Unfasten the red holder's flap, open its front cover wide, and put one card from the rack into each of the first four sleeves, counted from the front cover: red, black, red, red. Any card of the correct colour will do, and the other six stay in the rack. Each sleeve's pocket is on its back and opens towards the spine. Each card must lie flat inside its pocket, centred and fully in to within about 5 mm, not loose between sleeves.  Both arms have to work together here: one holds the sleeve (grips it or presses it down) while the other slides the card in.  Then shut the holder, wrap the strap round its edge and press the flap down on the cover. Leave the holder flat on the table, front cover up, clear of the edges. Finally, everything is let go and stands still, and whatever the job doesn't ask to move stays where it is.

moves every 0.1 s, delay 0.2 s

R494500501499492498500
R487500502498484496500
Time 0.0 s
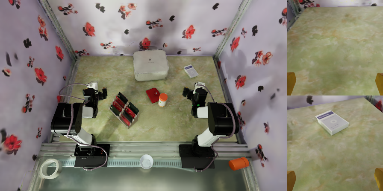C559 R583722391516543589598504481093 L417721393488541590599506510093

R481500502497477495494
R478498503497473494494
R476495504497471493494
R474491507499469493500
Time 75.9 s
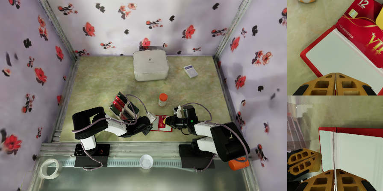C559 R529734337420555525555583495000 L510739338556569547564500423000

R494497492497496504500 L496505500
R494497492497496504500 L496505500
R494497492497496504500 L496504500
R494497492497496504500 L496505500
R494496492497496504500 L496504500
R494496492497496504500 L496505500
R492497489497495504500 L496505500
R491498487496493504500 L496505500
R490499485496492504500 L496505500
R489499483496491504500 L496505500
R488498484497491504500 L496505500
R489498484496492504500 L496504500
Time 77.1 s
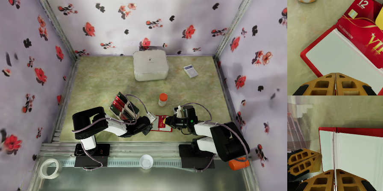C559 R529734337420555525555583495000 L510739338556569547564500423000

R489498484496492504500 L496504500
R490498484497492504500 L496505500
R490498485497492504500 L496505500
R490498485497492504500 L496505500
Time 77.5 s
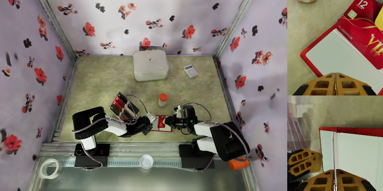C559 R528734337420555525555583495000 L510739338556569547564500423000

R490498484497492504500 L496504500
R491498485497492504500 L496504500
R492498485497492504500 L496504500
R493499485496492503500 L496505500
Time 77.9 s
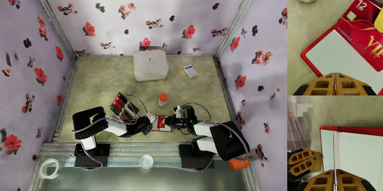C559 R528734337420554524555583495000 L510739338556569547564500423000

R493498485496492504500 L496505500
R493498485496492503500 L496505500
R493499485496492503500 L496504500
R493499485496492503500 L496505500
R493499485496492503500 L496505500
R493499485496492503500 L496504500
R493499485496492503500 L496505500
R493499485496492503500 L496505500
R501491489497495504500 L496504500
R509483494497497504500 L496505500
R505486493497496504500 L496505500
R496490494498495504500 L496505500
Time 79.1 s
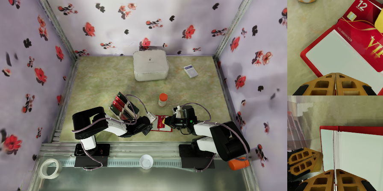C559 R529734337420555524555583495000 L510739338556569547564500423000

R489495494498494505500 L496505500
R488495496498495505500 L496505500
R489493497499495505500 L496505500
R491492497499496505500 L496505500
